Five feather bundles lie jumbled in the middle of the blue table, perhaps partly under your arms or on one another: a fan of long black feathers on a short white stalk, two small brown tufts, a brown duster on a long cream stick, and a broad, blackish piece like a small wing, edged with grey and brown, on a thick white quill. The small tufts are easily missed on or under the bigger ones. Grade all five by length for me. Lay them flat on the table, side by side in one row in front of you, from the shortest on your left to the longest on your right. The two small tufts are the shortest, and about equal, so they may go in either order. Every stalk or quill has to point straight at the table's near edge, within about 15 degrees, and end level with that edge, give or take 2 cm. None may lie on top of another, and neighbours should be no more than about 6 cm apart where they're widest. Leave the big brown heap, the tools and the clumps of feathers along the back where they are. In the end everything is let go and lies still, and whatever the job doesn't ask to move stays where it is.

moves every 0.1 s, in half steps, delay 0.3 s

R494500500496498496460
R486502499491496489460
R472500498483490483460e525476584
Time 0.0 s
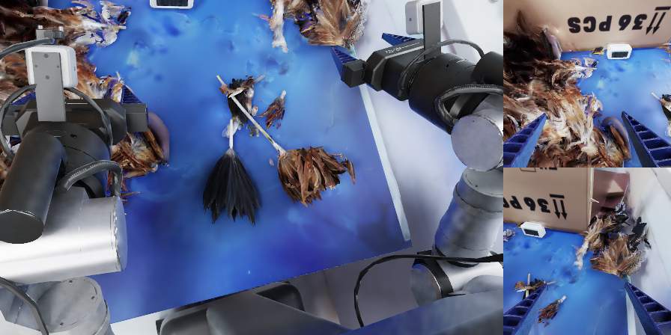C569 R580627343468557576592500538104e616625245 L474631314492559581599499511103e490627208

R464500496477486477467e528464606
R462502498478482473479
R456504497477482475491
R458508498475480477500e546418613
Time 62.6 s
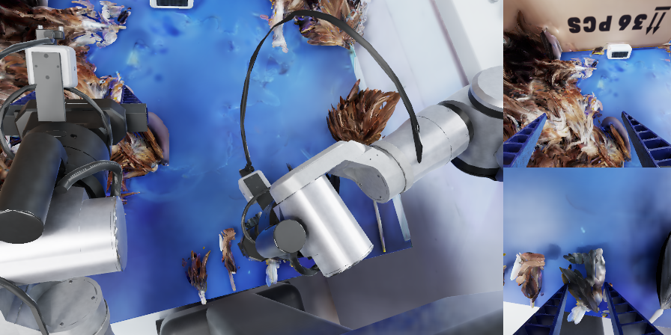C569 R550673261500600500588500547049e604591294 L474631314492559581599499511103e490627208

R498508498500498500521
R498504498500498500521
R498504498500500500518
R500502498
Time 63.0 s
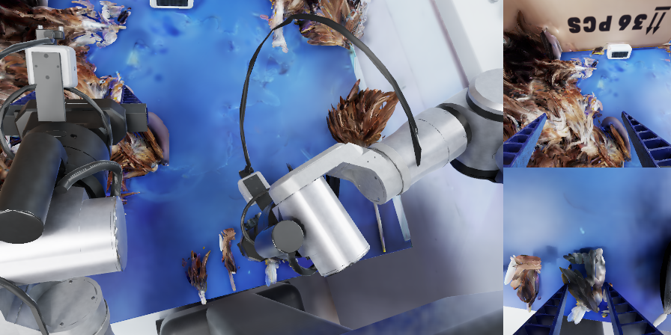C569 R550675261500600500588500547049e604592294 L474631314492559581599499511103e490627208

hold
hold
hold
hold
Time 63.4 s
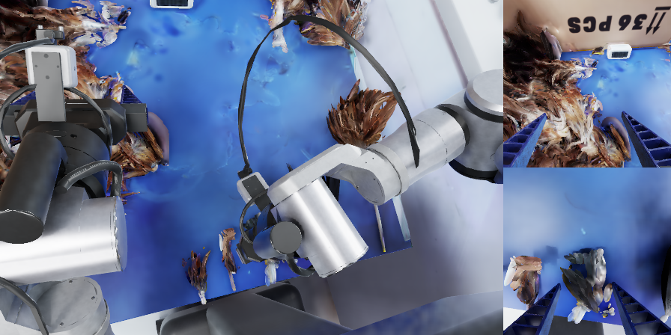C569 R550675261500600500588500547069e604592294 L474631314492559581599499511103e490627208

R500480500
R500460500
R505436522
R512422541
R520426571
R527436586
R524454573
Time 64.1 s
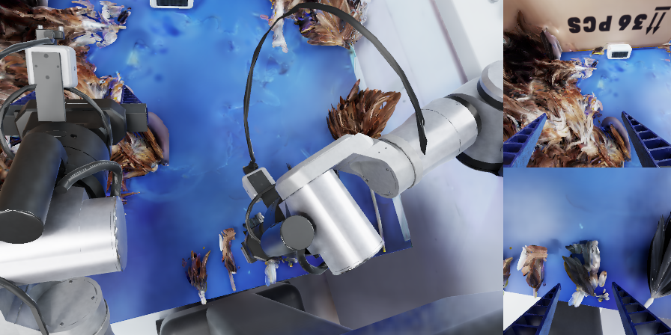C569 R552666263500600499588500547069e606588296 L474631314492559581599499511103e490627208

R513468551
R507484524
R501494512
hold
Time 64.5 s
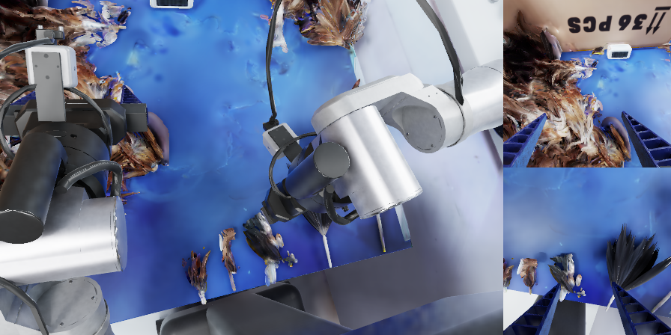C569 R556655277500600500588500547069e614578300 L474631314492559581599499511103e490627208

hold
hold
hold
hold
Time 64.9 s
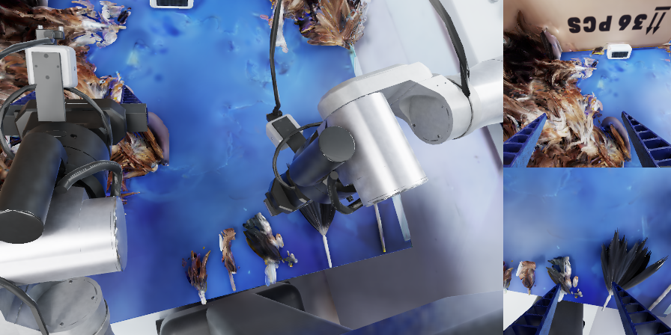C569 R557654279500600500588500547069e616577300 L474631314492559581599499511103e490627208

hold
hold
hold
hold
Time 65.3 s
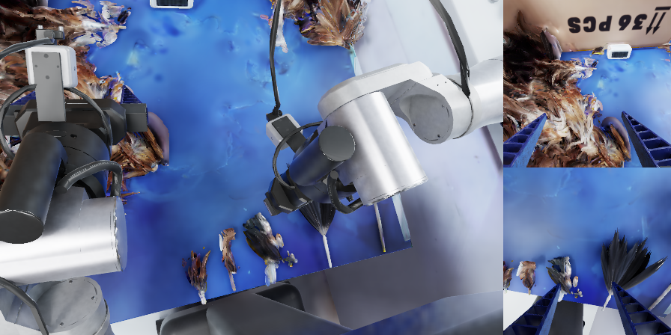C569 R557654279500600500588500547069e616577300 L474631314492559581599499511103e490627208

hold
hold
hold
